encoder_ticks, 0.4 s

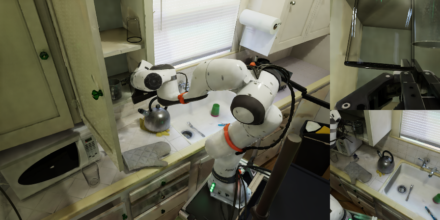R joints -22 -30 29 -139 -64 163 81, 580 74 514, 85 -32 -42, 32 94 -8, 9. Camera -250 738 1105, 52 -60 -61, -76 -66 0
1798,1708,2374,466,1320,3904,2970,9

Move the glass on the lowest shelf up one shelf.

2004,1615,2229,516,1538,3769,2695,0
